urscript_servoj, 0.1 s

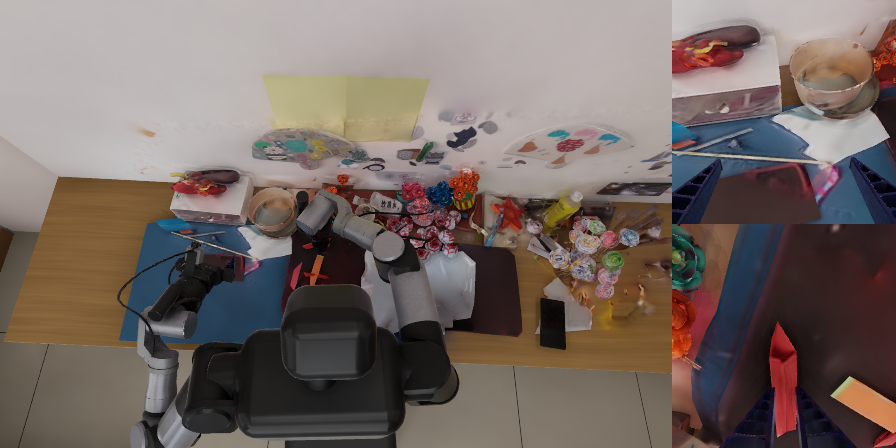R joints -87 -13 82 -48 -87 69 38, 425 31 21, 2 1 -100, -96 -28 -3, 18. L joints 24 35 27 -142 55 58 97, 349 325 180, 80 -20 -56, -25 -97 -1, 103. Camera 7 -46 1308, 35 1 -94, -3 -100 -2
servoj([-1.5242, -0.2350, 1.4278, -0.8402, -1.5211, 1.2018, 0.6662]) # right
rq_move(210) # right
servoj([0.4208, 0.6183, 0.4770, -2.4739, 0.9654, 1.0185, 1.6920]) # left
rq_move(0) # left

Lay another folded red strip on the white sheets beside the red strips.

servoj([-1.5522, -0.3187, 1.4174, -0.9769, -1.5310, 1.2376, 0.6682]) # right
rq_move(243) # right
